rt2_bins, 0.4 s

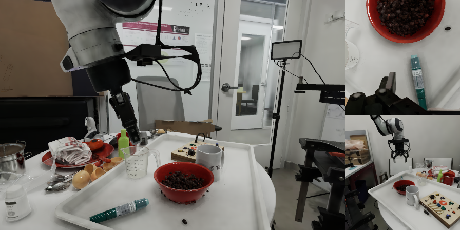R 590 171 192, -23 -24 -94, -69 73 -2, 83. Camera 357 495 315, 39 -90 -18, -91 -40 2

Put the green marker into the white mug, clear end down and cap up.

0 145 150 101 130 131 142 0
